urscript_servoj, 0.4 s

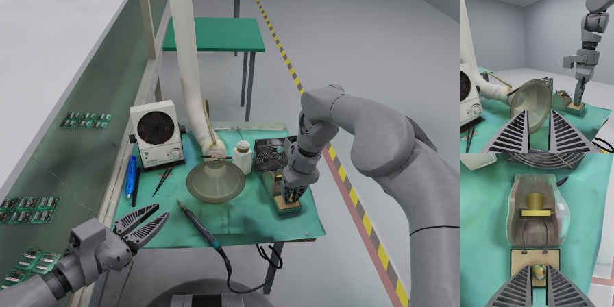R joints 20 -18 -147 -45 133 -62 6, 622 -262 46, 10 1 -99, 22 -98 1, 20. L joints 117 15 -17 -138 -17 23 -43, 468 115 192, 74 -65 -14, -66 -75 0, 29. Camera 14 -24 816, 73 -5 -68, -4 -100 3
servoj([0.3478, -0.3167, -2.5571, -0.7863, 2.3263, -1.0801, 0.0979]) # right
rq_move(212) # right
servoj([2.0398, 0.2659, -0.2880, -2.4055, -0.2937, 0.4055, -0.7535]) # left
rq_move(194) # left

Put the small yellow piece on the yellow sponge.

servoj([0.3480, -0.3173, -2.5546, -0.7905, 2.3303, -1.0762, 0.0956]) # right
rq_move(223) # right
rq_move(190) # left
